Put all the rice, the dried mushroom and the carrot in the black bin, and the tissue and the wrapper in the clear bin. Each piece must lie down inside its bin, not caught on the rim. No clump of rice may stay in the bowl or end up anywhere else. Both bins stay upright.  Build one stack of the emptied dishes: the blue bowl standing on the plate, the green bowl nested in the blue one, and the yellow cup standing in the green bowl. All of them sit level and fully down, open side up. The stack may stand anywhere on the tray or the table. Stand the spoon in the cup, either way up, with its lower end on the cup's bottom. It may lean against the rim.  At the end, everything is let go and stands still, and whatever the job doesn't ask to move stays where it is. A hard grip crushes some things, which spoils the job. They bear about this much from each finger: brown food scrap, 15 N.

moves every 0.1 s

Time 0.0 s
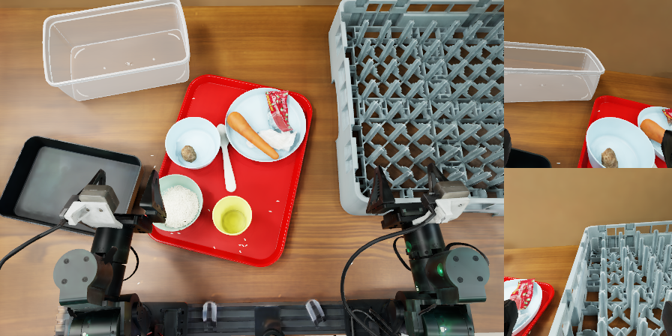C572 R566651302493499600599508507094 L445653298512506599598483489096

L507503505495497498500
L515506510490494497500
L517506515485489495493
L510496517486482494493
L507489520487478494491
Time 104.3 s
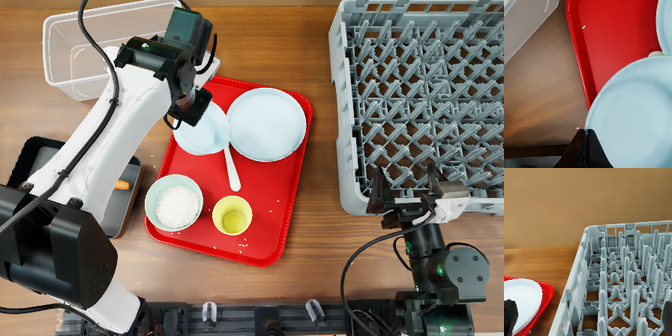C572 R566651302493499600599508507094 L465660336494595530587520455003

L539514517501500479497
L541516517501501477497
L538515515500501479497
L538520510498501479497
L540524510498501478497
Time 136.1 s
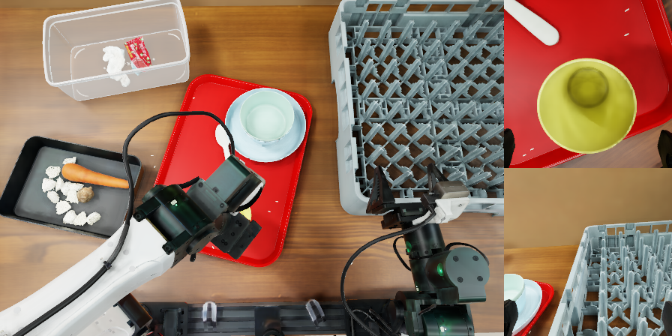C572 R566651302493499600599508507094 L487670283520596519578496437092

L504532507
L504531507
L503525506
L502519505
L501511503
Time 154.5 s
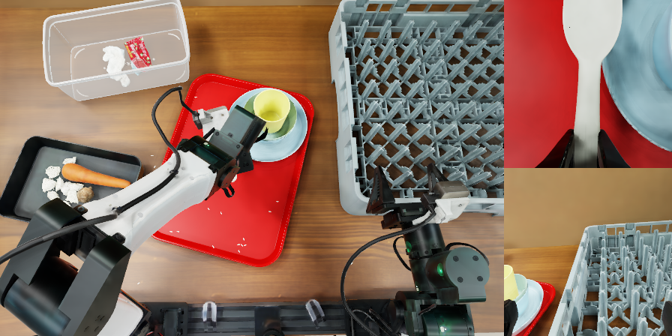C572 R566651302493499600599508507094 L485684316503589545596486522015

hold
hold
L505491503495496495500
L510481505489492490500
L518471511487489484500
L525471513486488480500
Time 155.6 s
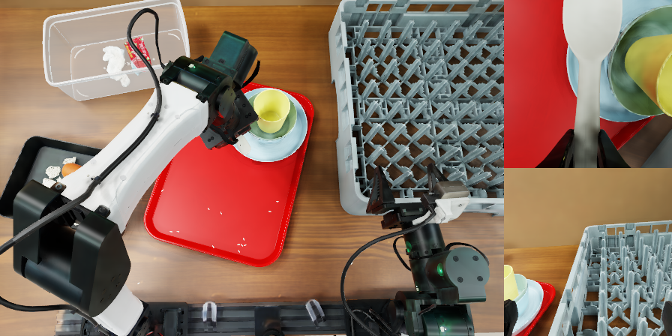C572 R566651302493499600599508507094 L492665322520596520582473551015

L528475506481487478500
L528474506481487478500
L528474507480487478500
L528474507480487478500
L528474507480487478500
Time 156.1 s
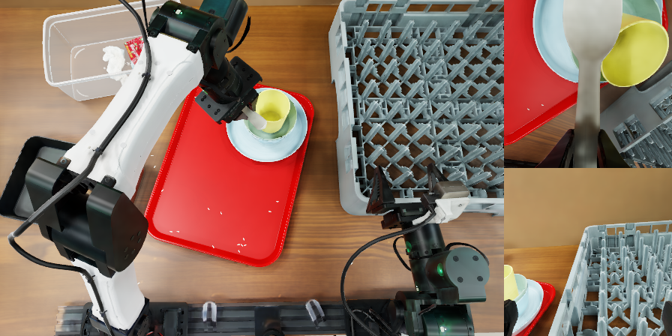C572 R566651302493499600599508507094 L499652325539592505565469569015

L528475506480487478500
L528476506480486478500
L528479506479486478500
L528481506478486478500
L528486506477487478500
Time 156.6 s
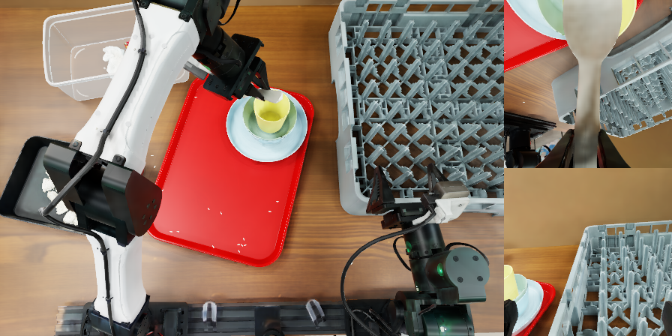C572 R566651302493499600599508507094 L506642329559581496545471584015

L528490506477487478500
L528501506477487478500
L528510506476487478500
L524523503476489481500
L520529499475490483500
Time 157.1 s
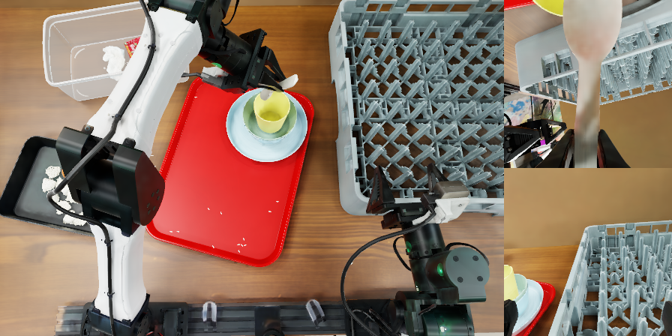C572 R566651302493499600599508507094 L515646334576565493526479594015

L513532497480494488500
L506532494484496492500
L503532495489498494500
L502531495490499495500
L502526494491500496500
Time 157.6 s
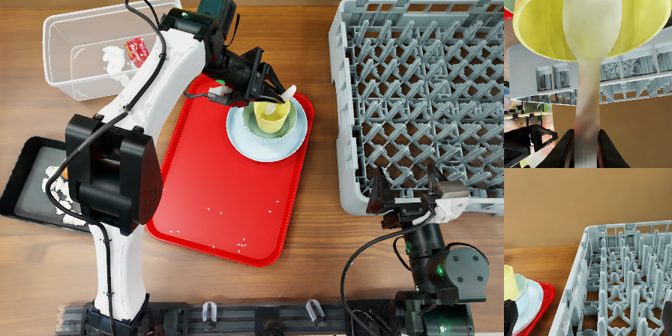C572 R566651302493499600599508507094 L516657334580560492521486597015

L503519495492500496500
L503520495492500496500
L503521495492500496500
L502522494491500496500
L503519494491500497500
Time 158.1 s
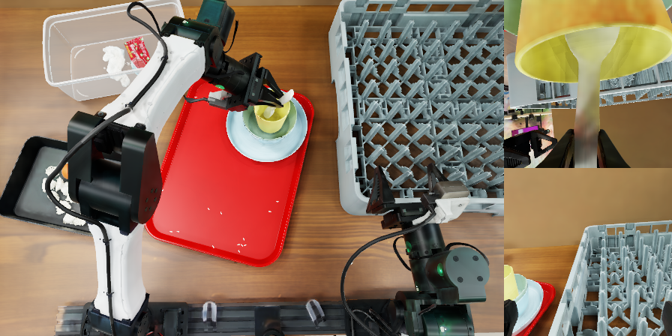C572 R566651302493499600599508507094 L515661335580560492520486597015

L503519495492501497500
L503519495492501496500
L503520495493500496500
L503520495493500496500
L503516493492501497500
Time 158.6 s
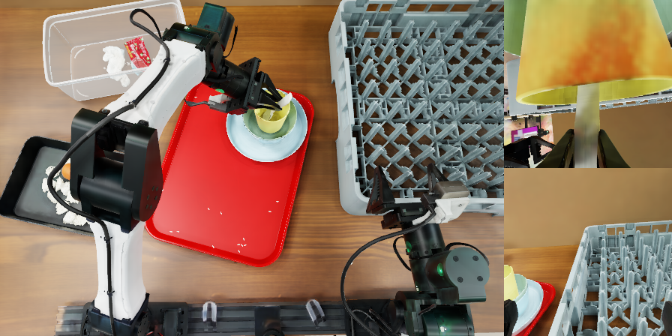C572 R566651302493499600599508507094 L515665335580559492520486597015

L503512494492501497500
L503511494493501497530
L504509495494501496530
L504508495494501496517
L504508494493501496500
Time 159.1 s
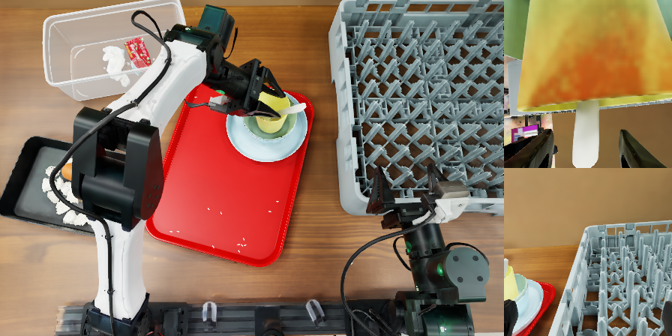C572 R566651302493499600599508507094 L515666335581559491520488597042

L503508495494501497500
L502504497496500498500
L501500498
hold
hold
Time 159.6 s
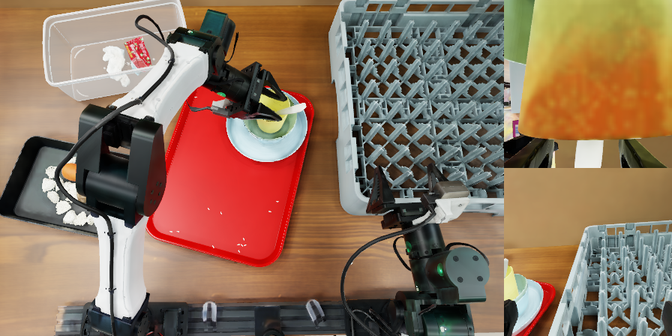C572 R566651302493499600599508507094 L516668334582556488520491597042

hold
hold
L487490496502501501500
L475478493504502502500
L470471489512505504500
L472463487522508505500
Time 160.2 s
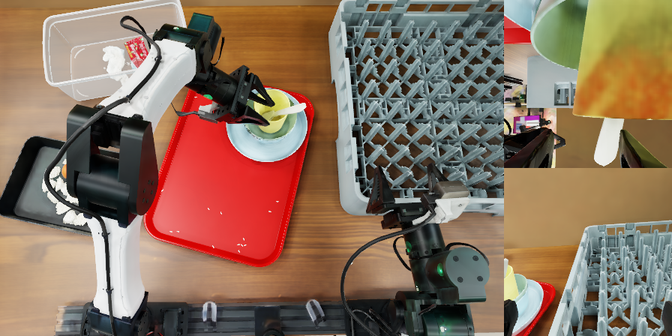C572 R566651302493499600599508507094 L509665330580558485521495598042

L475461479527511506500
L475465473528512508500
L475473473525512508500
L477479476522510509500
L480483481520509508500
